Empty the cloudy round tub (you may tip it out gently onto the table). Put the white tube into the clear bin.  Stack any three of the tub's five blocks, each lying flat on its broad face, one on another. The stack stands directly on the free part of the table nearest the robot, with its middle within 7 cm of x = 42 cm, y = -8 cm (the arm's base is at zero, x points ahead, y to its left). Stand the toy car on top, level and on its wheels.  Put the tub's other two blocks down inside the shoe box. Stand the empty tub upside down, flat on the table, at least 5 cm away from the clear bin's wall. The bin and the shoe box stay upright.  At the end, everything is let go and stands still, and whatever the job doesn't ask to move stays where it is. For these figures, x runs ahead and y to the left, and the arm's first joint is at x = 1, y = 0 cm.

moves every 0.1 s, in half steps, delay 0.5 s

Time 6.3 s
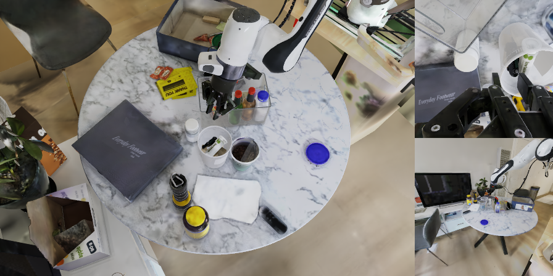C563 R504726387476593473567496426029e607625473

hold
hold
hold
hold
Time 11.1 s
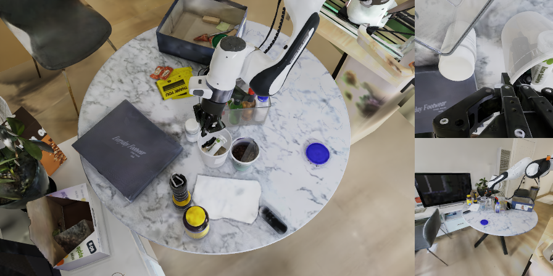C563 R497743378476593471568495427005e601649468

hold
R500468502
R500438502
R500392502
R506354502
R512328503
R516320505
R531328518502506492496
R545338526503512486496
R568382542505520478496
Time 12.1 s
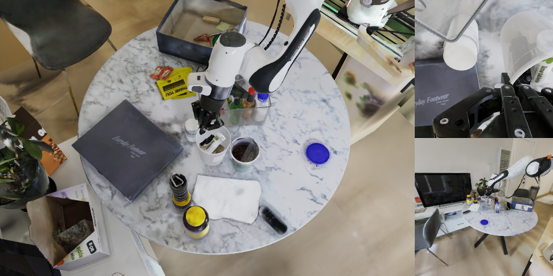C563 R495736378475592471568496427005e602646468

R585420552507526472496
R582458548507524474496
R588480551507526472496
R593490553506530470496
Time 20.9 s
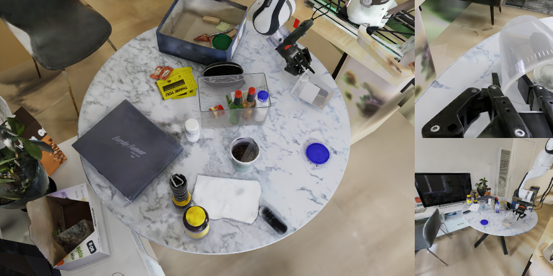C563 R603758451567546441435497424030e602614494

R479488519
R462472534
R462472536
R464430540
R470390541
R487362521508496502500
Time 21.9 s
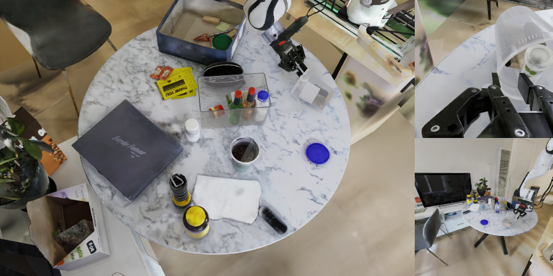C563 R596757455564548440434496425030e602613496

R566480467542496538540
R562490469542498538537
R554492471542502540528
R547490472540502540519
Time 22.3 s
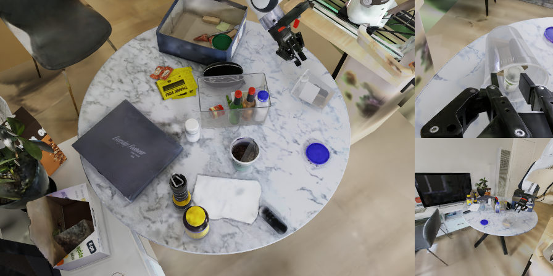C563 R591741455560556443434494425038e613601499

R545490472538502542510
R543490474538502542500
R541492474538502542500
R541492472538502542500
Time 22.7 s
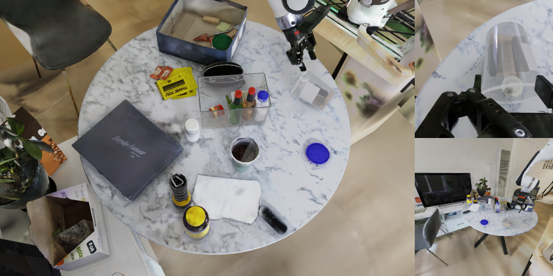C563 R597740448548577457437496423074e629591498

R540494470536502542500
R538494468534502542500
R538496468534502542500
R536496470534504544500
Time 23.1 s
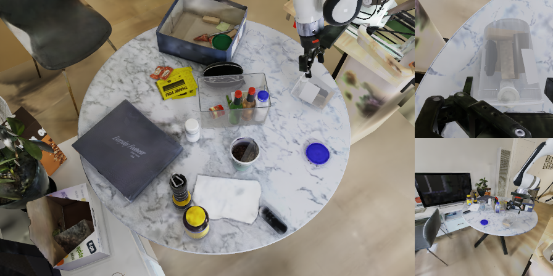C563 R602741442529592473438497422088e639587497

R532498470534504546500
R528502465536504550500
R526504461540506550500e517518443
R512504469532506540500
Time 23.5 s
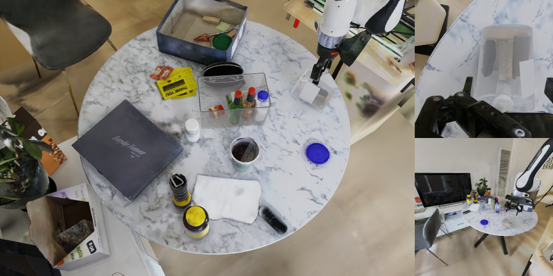C563 R606741436509599492439499421088e645586495

R504504466528506537500
R493504474526504533500
R491504480524504531500
R493502484521502525500
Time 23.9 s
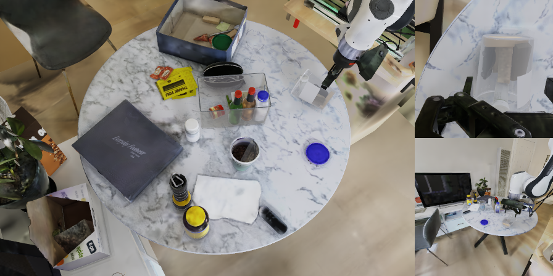C563 R612741432490599506440499420088e647586492

R493506488517502521500
R493508490513500519500
R492510492513500519500
R494510492513500519500
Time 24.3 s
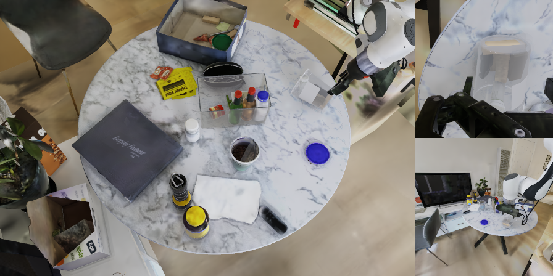C563 R616742427475595519439500421088e649589485

R494508492511500519500
R494502494509500514500
R492498498507500512500
R490492499505500510500
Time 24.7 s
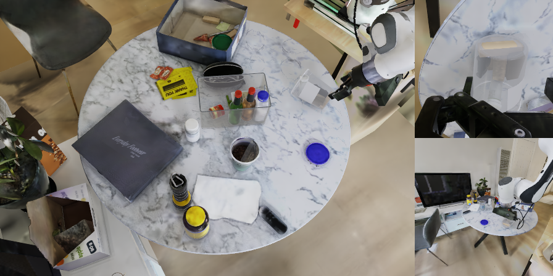C563 R616744425468591526439501421088e649591480

R490490501503500510500
R492490502503500510500
R494492502504500508500
R498494500
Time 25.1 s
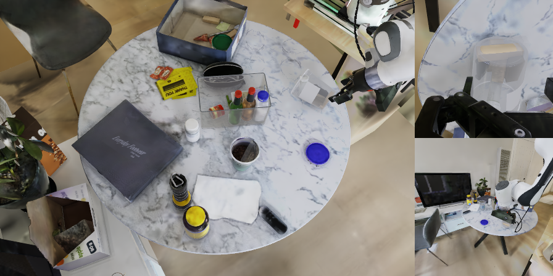C563 R617746424465589529439501421088e650594476

hold
hold
hold
R498502502
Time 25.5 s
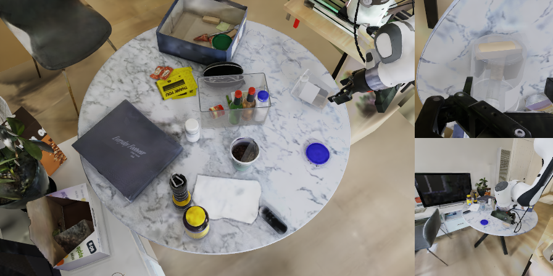C563 R616745424462588530438501421088e650594475

hold
hold
hold
hold
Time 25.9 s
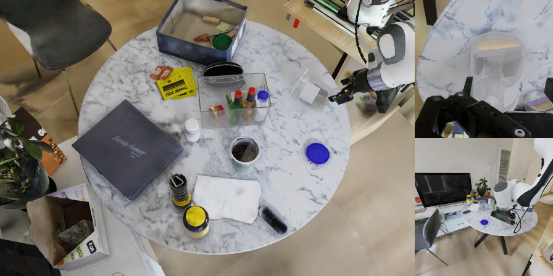C563 R616745423461587531438500421088e651594475

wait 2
R502530502
R504560504
R506560502
R508574500
R508576496
R508572494494502498500
R508562492494502498500e514536455
R506552492e520532461
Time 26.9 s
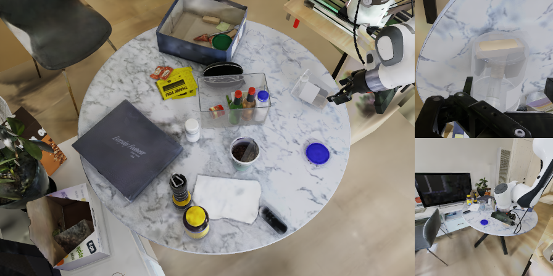C563 R616748425460586532439501421088e650596473

R506540490
R510536491
R510532493496502496500
R508530492496504496500
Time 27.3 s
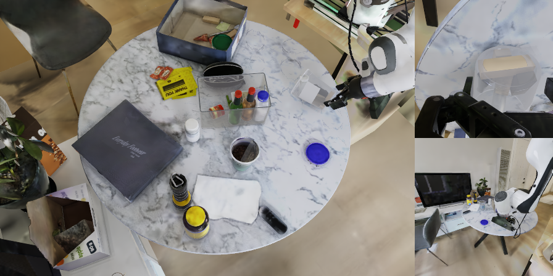C563 R616757426460586532438501421088e649601466

R508524494496504496500e521516481
R508520494496504496500e527512483
R512516495496502494500
R510512495496500494500
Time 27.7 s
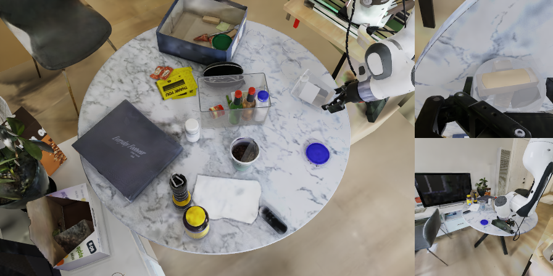C563 R616763426459585532439500421088e652605462

R506508498498500492500
R502504502498500492500e516500499
R500502504498500492500e518498499
R504502502498500492500
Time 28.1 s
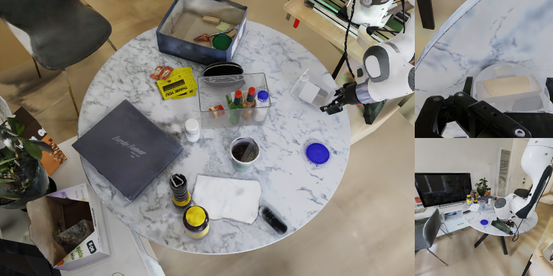C563 R615765426458585532438499422088e653607459

R510504505498500492500
R512504505498500492500
R512504505498500492500
R512504505498500492500
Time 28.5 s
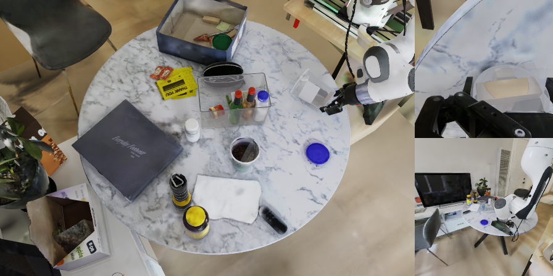C563 R615766425458585532438499422088e655607458

R514504505498500492500
R512504505498498492500
R510502505498498494500
R506500504
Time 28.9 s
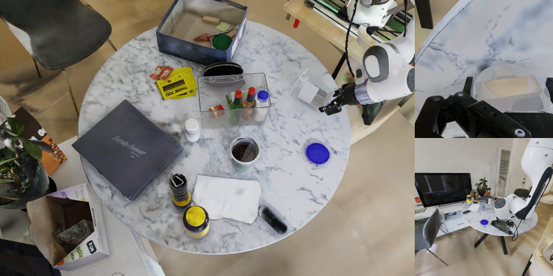C563 R614766425458585532438498422088e657608458

R502496502
R502494502
R502494500
R502494500
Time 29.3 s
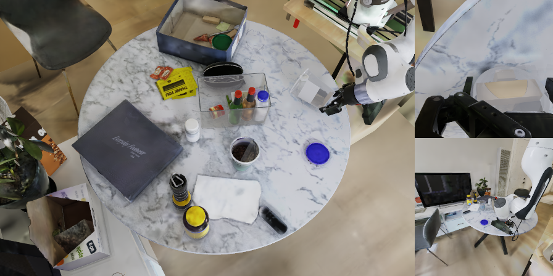C563 R615766425460586531438500422088e657608458

R500494500
R500496500
hold
hold
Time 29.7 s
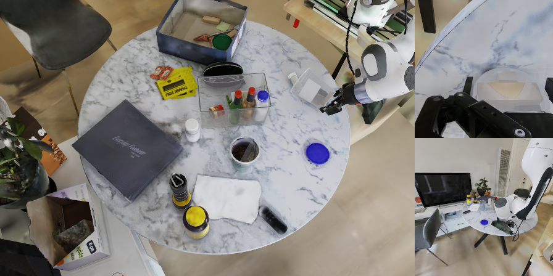C563 R616767426461587531438500421088e657608458

hold
hold
R498500502500500500460
R498500502500500500460
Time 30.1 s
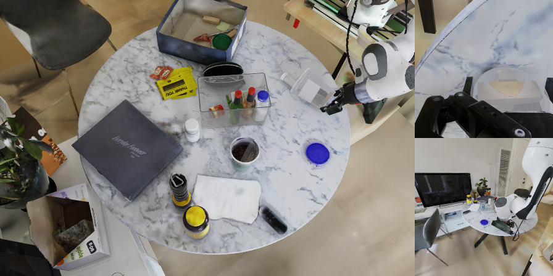C563 R616766426461587530438500421088e657607459

R498500502500500500460
R498500502500500500460
R498500500500500500460
hold
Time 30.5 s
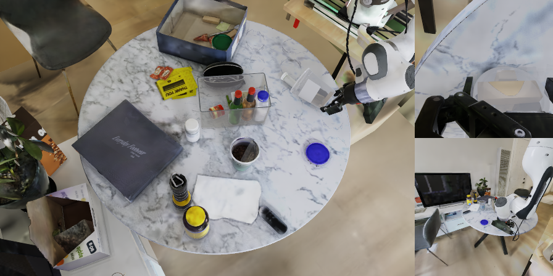C563 R616766426461587530438500421088e657607459

hold
hold
hold
R498488500494500492490
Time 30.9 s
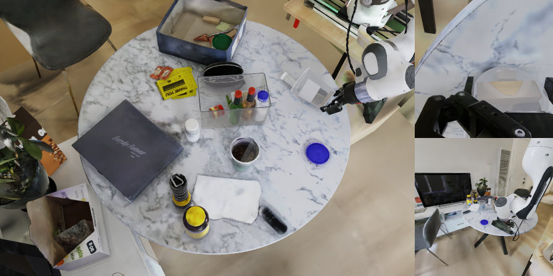C563 R616766426461587531438500421087e657607459

R496476502487500485490
R494460502479500475490
R494450504476500469490
R496444504474500467490
R504444502474500467490
R514448495476500469490
R521454487477500471490
R525460479479498475490
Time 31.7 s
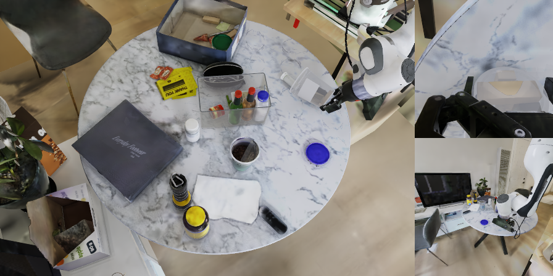C563 R615764426467591526439500421087e654604462

R527464475481498477490
R525468473483498479490
R525470473483498479490
R523472473483498479490
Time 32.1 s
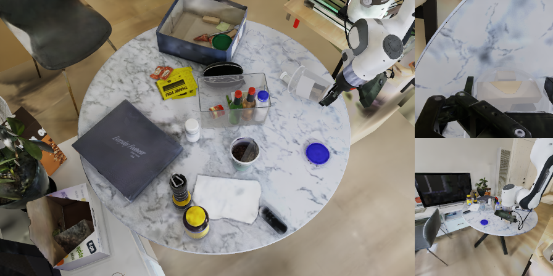C563 R613757426482597514438500421087e647597472

R521472473483498479490
R519472473483498479490
R518472471483498479490
R518474471481498479490
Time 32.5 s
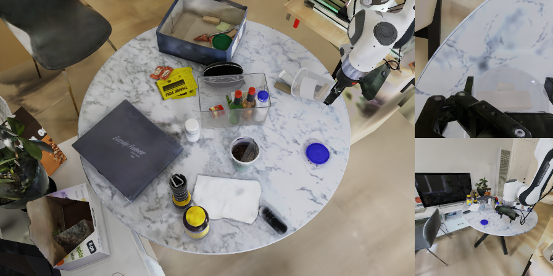C563 R617752423494600505439500421087e644593479

R518474471483498479490
R520474469481500477490
R520472467481500477490
R520468463481498473490
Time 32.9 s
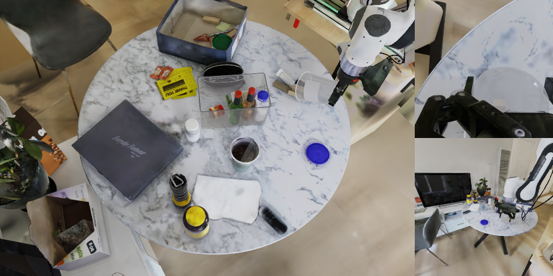C563 R619749419505600498440501420087e641592483

R520466459480496469490
R523460451478496463490
R523456445474496459490
R521454441472496455490
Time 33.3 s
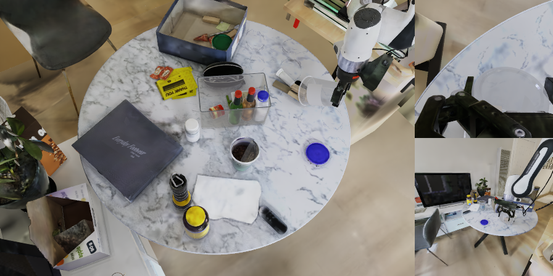C563 R621745415515598488441499419087e639591486

R521456439470498452490
R517460437468498450490
R515462435467498446490
R509466436465498446490
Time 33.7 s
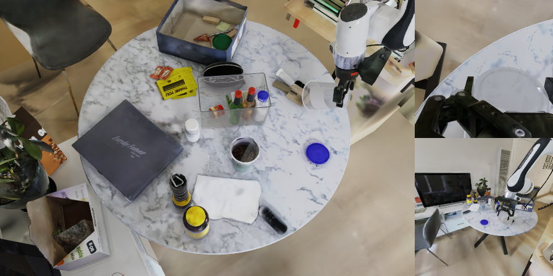C563 R624741412528594479442499418087e636590490

R503470440463498444490e402554503
R492480452463500444490e390568506
R482490463465500444490
R473502473467502446490
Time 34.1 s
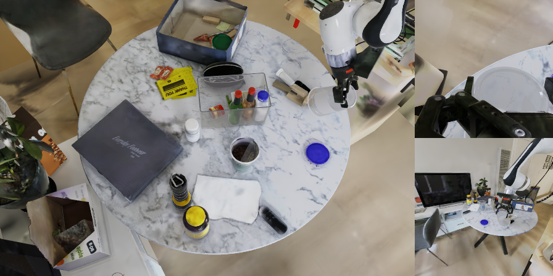C563 R626736408545583468444499417087e632591493

R469508476468502450490
R475506477476502461490
R485510475485502471490
R493510476491500482490
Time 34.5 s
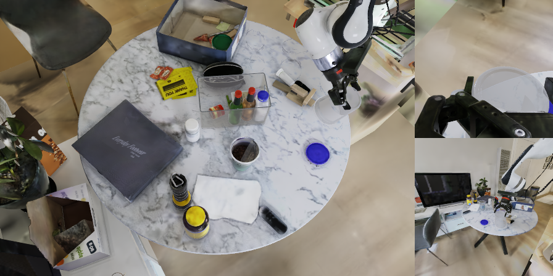C563 R626732404564565458446499416087e621596494

R499510478495498488490
R499508482497496490490
R499510484498496492490
R499510486500496492490
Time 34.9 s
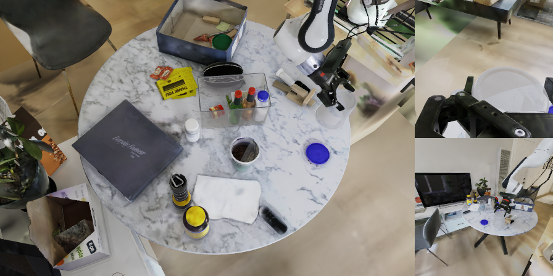C563 R623734404574546450445499417087e609605497

R499508488500496494490
R499506490500498494490
R499504490500498494490
R499502490500498494490
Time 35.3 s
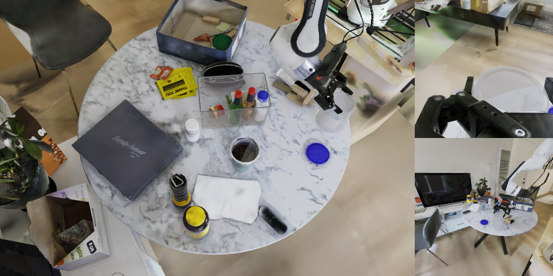C563 R622736402575541448444498417087e604610497

R499502488500498494490
R499502488500498494490
R499502490500496494490
R500500492
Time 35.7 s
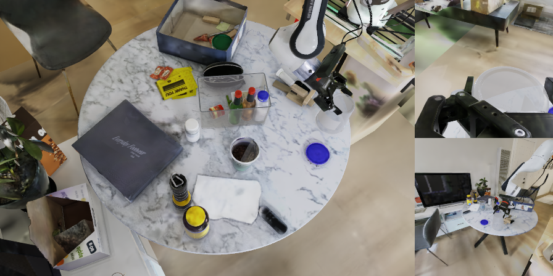C563 R622737402575541448444498417087e603611497

R500500496
hold
hold
hold
hold
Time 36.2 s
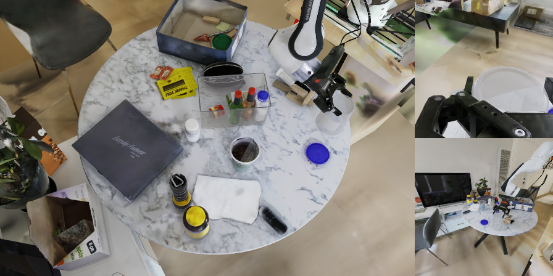C563 R622737401576539449445498417087e602612496

hold
hold
hold
hold
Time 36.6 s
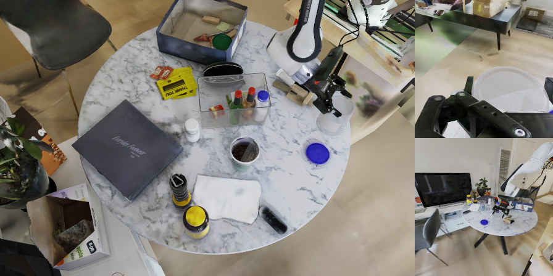C563 R622738401577538449445499416087e601614496

hold
hold
hold
hold
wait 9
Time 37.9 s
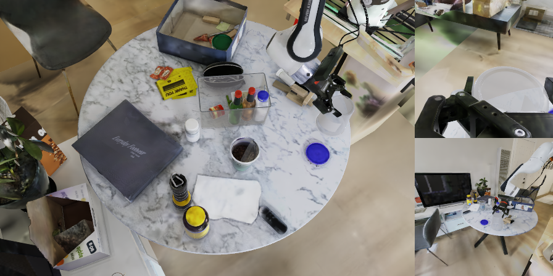C563 R622737400577539449445500416087e601613496

hold
hold
R498500500500502500514
hold
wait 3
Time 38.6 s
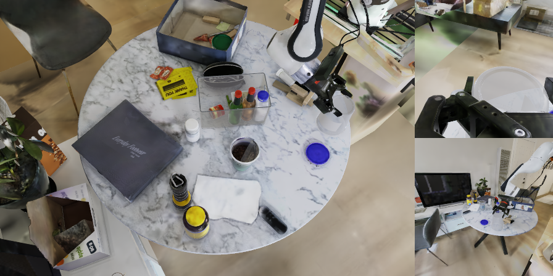C563 R622737401577539450446500416087e602613496

hold
hold
hold
hold
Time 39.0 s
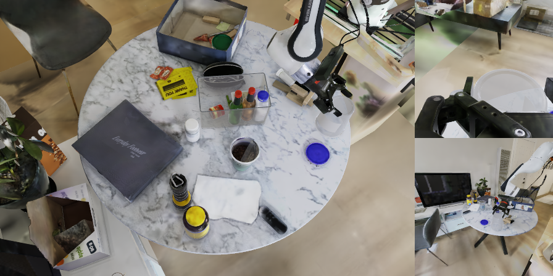C563 R622737401577539450446500416088e602613496

hold
R498470498
R498440500
R485424519505496514500
R472418541513490529500
R463434560518486541500
R460452576522482547500
R460470584524482549500
R456486586525484551500
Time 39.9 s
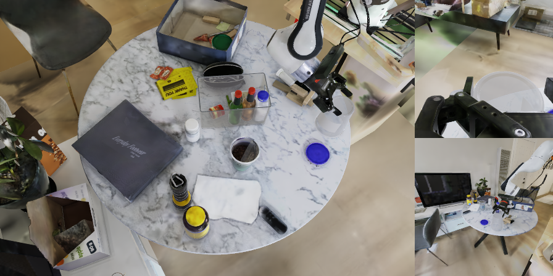C563 R621735401577539449445500417088e604610496

R452496586525484553500
R448498583525484553500
R448496581525484553500
R448496577525484555500
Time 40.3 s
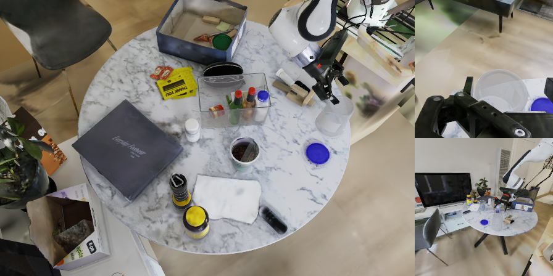C563 R615725407571555455449496414088e616598499

R448494575525482555500
R448492573523482555500
R446490573523482553500
R448490569521482551500
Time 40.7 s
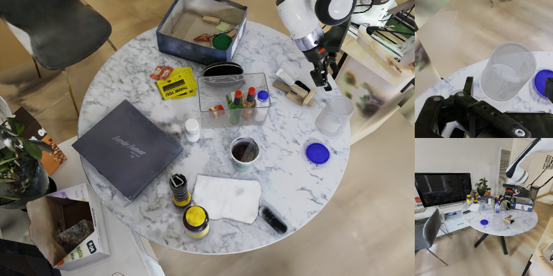C563 R607723418558575467456495410088e630589501

R461494552518486539500
R468496544514488535500
R470498537512488531500
R472498533513488529500
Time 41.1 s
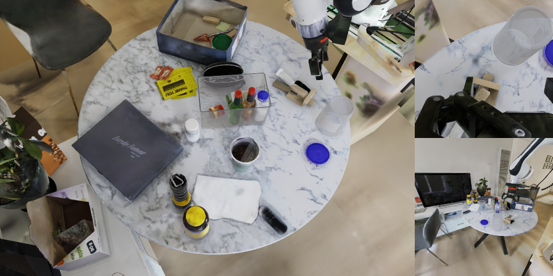C563 R599722429538590480464495407088e642585502

R475498527511488527500
R481498517507490520500
R485500511507490516500
R488500509507490514500
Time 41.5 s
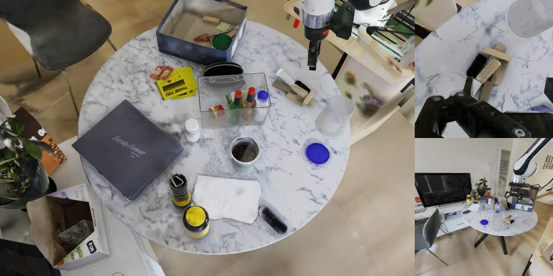C563 R593720438521597490469497405088e652582503

R486502507507490514500
R486502507505490516500
R486502507505490516500
R488502505505490514500
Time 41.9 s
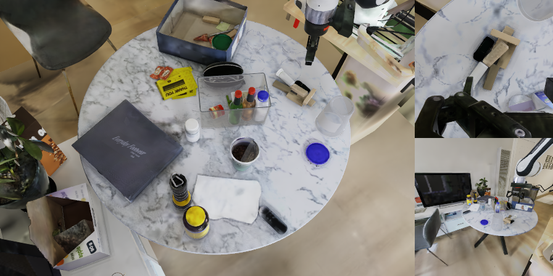C563 R590719443511599495472498404088e656581504

R492502502503492510500
R494502498504492508500
R494504494502492506500
R494504492502492504500
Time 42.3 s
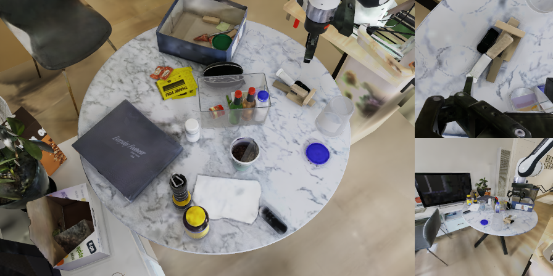C563 R588719445506600498473499404088e658581504

R494504492502494504500
R494504492502494504500
R494504492502494502500
R496506494
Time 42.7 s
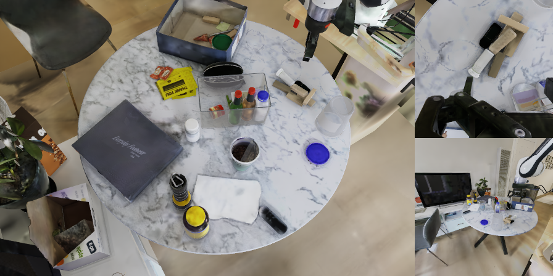C563 R587719446502600499474500403088e660581505

R496506496
R496504496
R496504496
R498502496
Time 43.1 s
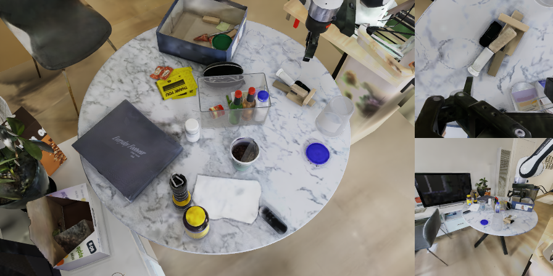C563 R587719446501600500476500403088e660581505

R498500494
R498500496
hold
hold
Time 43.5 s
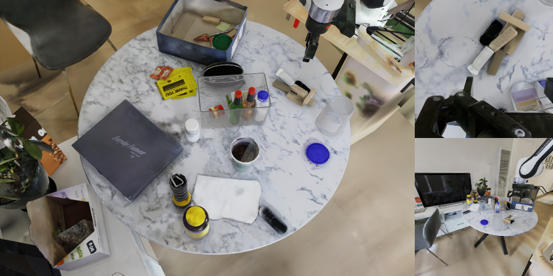C563 R587719446500600501477501403088e660581504

hold
hold
hold
R500504504500490500500
